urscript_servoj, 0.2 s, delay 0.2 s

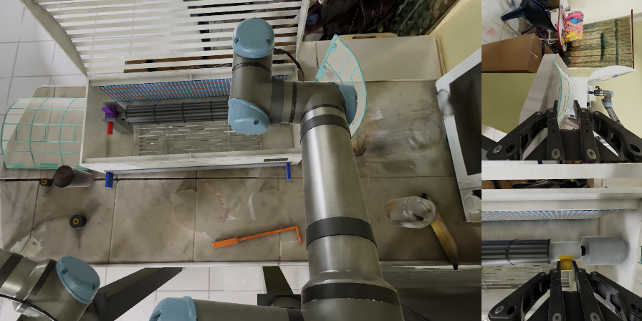R joints 85 -70 97 -115 -90 -7, 598 -220 125, -1 -1 -100, 4 -100 1, 25. L joints -31 -147 -57 -130 46 70, 582 639 74, 28 -91 -31, 9 -30 95, 36. Camera 295 -217 852, 21 4 -98, 0 -100 -5
servoj([1.4887, -1.2204, 1.6921, -2.0105, -1.5656, -0.1209]) # right
rq_move(182) # right
servoj([-0.5491, -2.5680, -0.9903, -2.2638, 0.8022, 1.2304]) # left
rq_move(150) # left

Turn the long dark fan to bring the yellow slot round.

servoj([1.4883, -1.2261, 1.6945, -2.0102, -1.5653, -0.1212]) # right
rq_move(241) # right
